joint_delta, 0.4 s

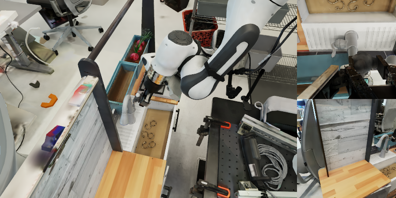R joints -37 36 21 -121 -38 174 12, 631 -110 306, 34 2 -94, -7 100 -1, 41. Camera 453 380 945, 19 -61 -77, -95 -30 0

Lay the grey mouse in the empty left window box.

R388501580528550435398462
